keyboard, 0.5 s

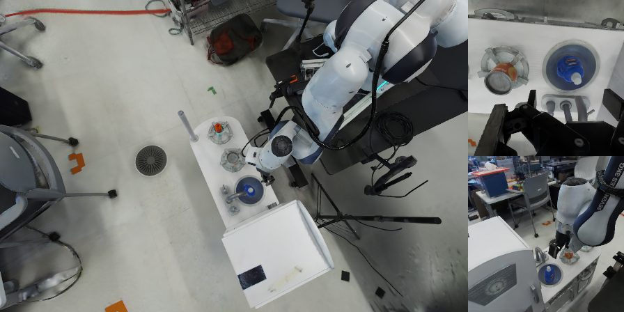R 108 1056 187, -12 99 -7, 49 0 -87, 87. Camera 1256, 0 97 24, 100 0 0

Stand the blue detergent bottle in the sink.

-
